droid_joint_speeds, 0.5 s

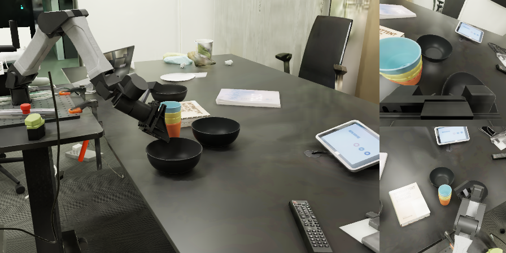R joints -40 135 77 17 -34 -44, 456 -296 65, 83 2 -55, 19 -95 26, 35. Camera 246 -1440 556, 23 90 -36, 97 -25 0

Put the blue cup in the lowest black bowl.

[0.02, -0.27, 0.00, -0.27, 0.01, 0.01, 0.53]
